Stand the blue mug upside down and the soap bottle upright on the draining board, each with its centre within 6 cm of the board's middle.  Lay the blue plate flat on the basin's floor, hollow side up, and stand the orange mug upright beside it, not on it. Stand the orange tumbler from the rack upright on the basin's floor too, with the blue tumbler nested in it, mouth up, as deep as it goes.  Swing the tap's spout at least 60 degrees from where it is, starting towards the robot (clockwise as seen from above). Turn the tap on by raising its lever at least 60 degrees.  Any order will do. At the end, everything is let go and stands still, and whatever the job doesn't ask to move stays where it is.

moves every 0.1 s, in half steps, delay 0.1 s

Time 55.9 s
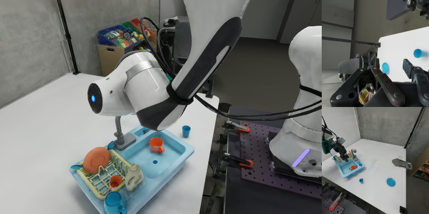C535 R515592399559544568488588453050e560479333

R537484567486542543493e549438588
R533484567486542543500
R529484567486540543500
R525484566487540541500
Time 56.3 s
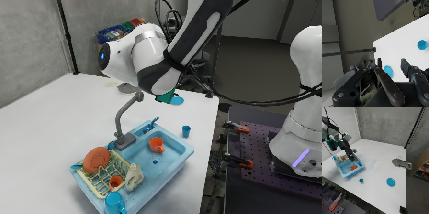C535 R517590412560558554462581456043e563473344

R521486566487540541500
R517486566489540541500
R513486567489540541494
R511486567489538541494
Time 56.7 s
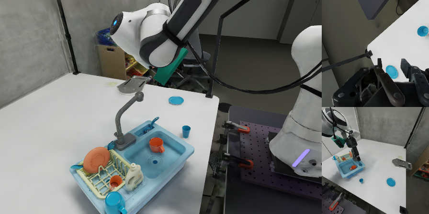C535 R519588426556572541438569463042e567469353

R509486567489538541493
R506484569488538543500
R504484569488540543500
R500482570489540541500
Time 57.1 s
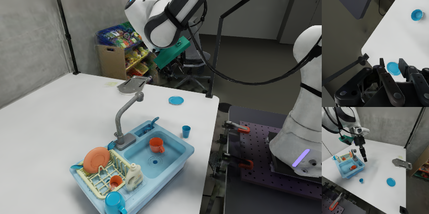C535 R520587439547584528419554475035e571467360

R498480570489538541500
R496480572489536539500
R496480574489534539494
R496480576489534539494
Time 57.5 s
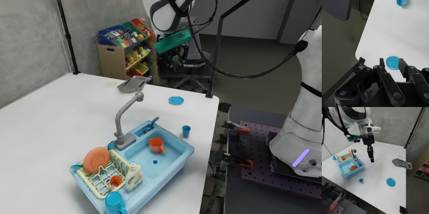C535 R520585452533593517406535493034e573466367

R494482580489532539493
R491486582491532539500
R489496581491530535495
R488508573494524530500
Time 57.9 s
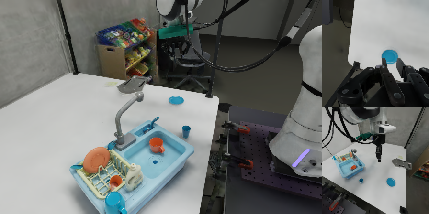C535 R520583465515599508402514512026e574466372

R485516561494518524500
R482518543495512516500
R483522531495508512500
R484522523497504510500
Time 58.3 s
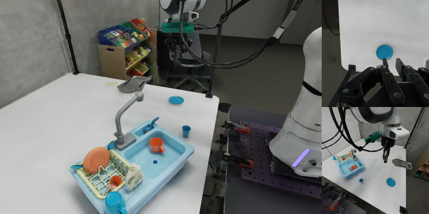C535 R520584475503600505403502524023e572469377

R486522519497502508500
R489522515497500508500
R489518513498500506500
R491516511498500506500
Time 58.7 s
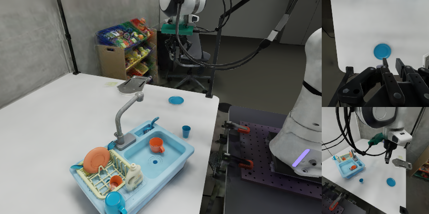C535 R519587478499600504404498528023e570471379

R491516511498498506500
R491516509498498506500
R492512505498496506500
R490508501498496504500
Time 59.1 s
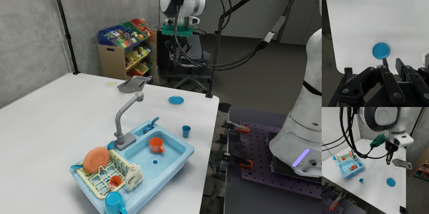C535 R519589480498600504405496531023e569472381

R490504497498494502500
R488502495498494502500
R488502495498494502500
R490502495496494502500
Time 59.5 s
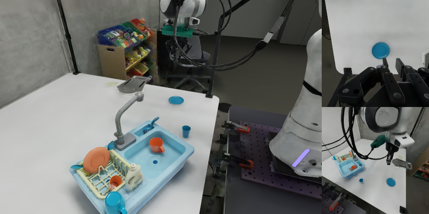C535 R519589481497600504405496531023e568472381

R492502495
R496502496
R500502496
R500500496
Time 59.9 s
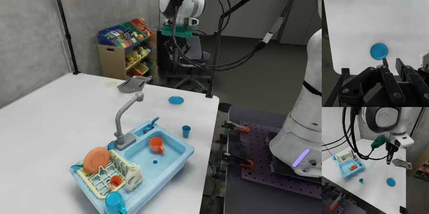C535 R518590481496600504404495529023e568473382

hold
hold
R500502498e500500500
R502510496498500502500e498502502
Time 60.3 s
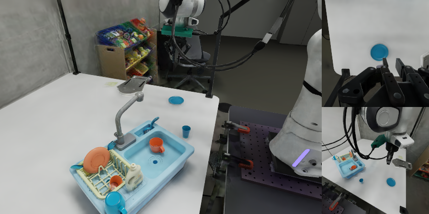C535 R518590481496600503404495529023e568473382

R502522494494498505500e493506507
R505538492491498509500e489512513
R507552493489496513500e482518519
R509564493487494517500e478524524
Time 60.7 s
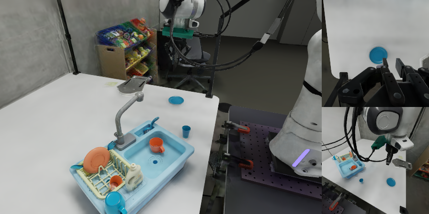C535 R518592480492600499404493528023e567474383

R509576493486494521500e475530530
R510584495486494525500e475536534
R510590497488496527500e475540540
R512594501489496531500e476544544
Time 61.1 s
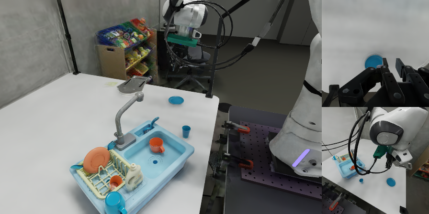C535 R518603478480597490405483526023e563478387

R513594507493498534500e478546546
R517596513499500536500e480550551
R522596522505502537500e484552553
R528596526509506535500e486556553
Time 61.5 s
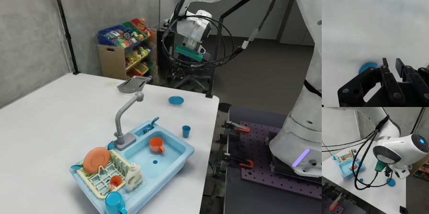C535 R518617479461591486410466526023e560486395

R534594531513508533500e490556553
R539592535518510530500e494556554
R547588540522512526500e498556552
R553584542524514522500e500554550
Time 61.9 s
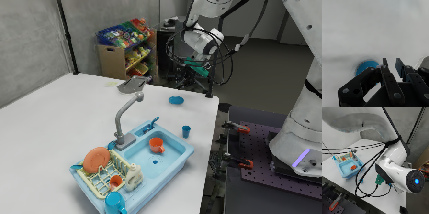C535 R521631484443582494420447527023e559494403

R557580543525516518500e504552546
R559574539525516514500e505550543
R561568537523516510500e507546539
R560560531522516504500e507540533
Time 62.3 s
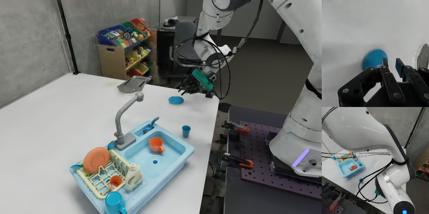C535 R527640489434575507429435525023e559501409

R554552524518514501500e506532527
R547540518514512499500e505524518
R535528509510508497500e503516510
R528518502504504494500e502506504
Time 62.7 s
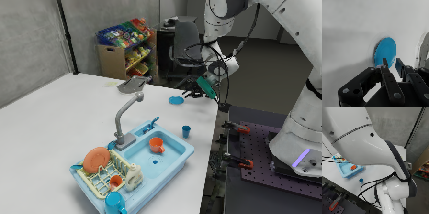C535 R534648494431569521434428523023e560507414

R520512498500502494500
R516508495500502494500
R516508495498502494500
R519510493498502494500
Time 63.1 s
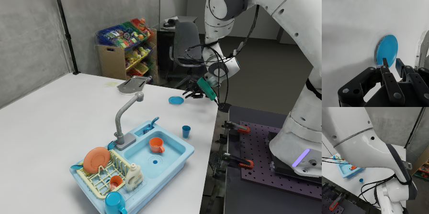C535 R534649495431569522435427522023e560508415

R521510492498502494500
R521510492498502494500
R517506493498502494500
R513502493
